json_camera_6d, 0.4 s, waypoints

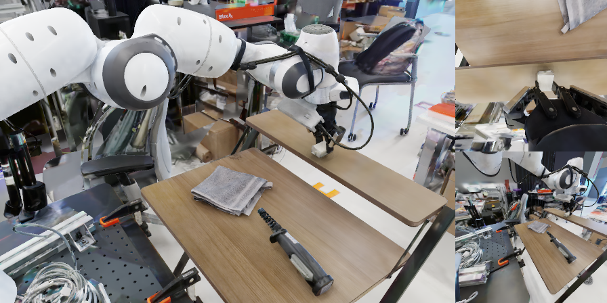R 273 -17 1027, 21 74 63, -55 -45 71, 37. Camera 686, 0 -85 -53
{"arm": {"position": [0.273, -0.017, 1.027], "rotation": [-0.809, 0.496, -0.315, -0.549, -0.447, 0.706], "gripper": 0.037}}

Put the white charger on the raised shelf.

{"arm": {"position": [0.274, -0.015, 1.023], "rotation": [-0.820, 0.475, -0.321, -0.539, -0.448, 0.713], "gripper": 0.001}}
